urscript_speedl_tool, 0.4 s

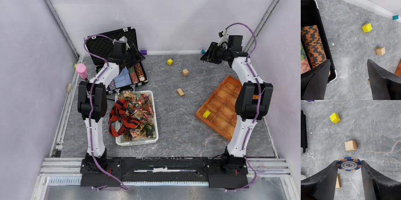R 289 785 709, -45 56 70, 86 48 17, 38. L -85 805 721, 40 54 74, 79 -61 3, 61. Camera 960, -2 87 49, 100 2 0

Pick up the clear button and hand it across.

speedl(in_tool([-0.029, 0.215, -0.067, -0.85, -0.34, 0.63]), a=5) # right
rq_move(174) # right
speedl(in_tool([0.018, -0.180, -0.031, 0.78, -0.06, 0.58]), a=5) # left
rq_move(71) # left
